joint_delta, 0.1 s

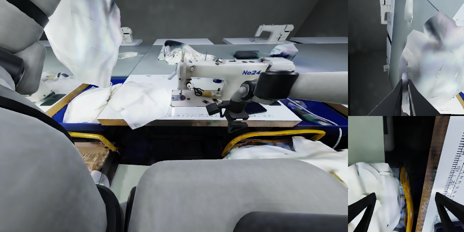R joints -65 80 -68 -149 -1 58 -71, 343 -181 324, -1 -1 -100, 100 1 -1, 89. L joints -74 49 -24 -98 -52 49 -80, 629 355 759, 80 45 -40, -35 -20 -92, 8. Torso joints 423. Base. Camera 63 59 675, 69 0 -73, -2 -100 -1

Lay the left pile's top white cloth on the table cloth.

L479429487586490477544492
